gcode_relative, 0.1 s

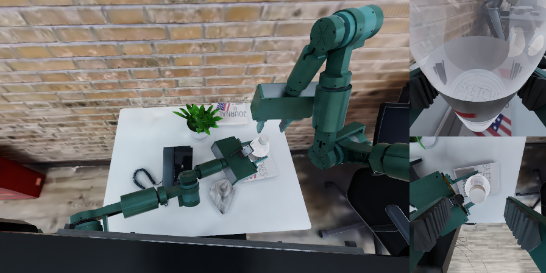R 370 -179 323, 0 0 -100, 11 -99 0, 61. L 369 -182 159, 48 -81 -34, -86 -51 0, 66. Base. Head 3 62. Camera 61 4 818, 47 2 -88, 5 -100 1

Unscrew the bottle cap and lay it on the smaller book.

T1 G91 G1 X0.4 Y1.4 Z-6.4 A0.3 B-0.4 C0.0 S54.5
T2 G91 G1 X0.0 Y0.0 Z0.0 A0.0 B0.0 C0.0 S55.0
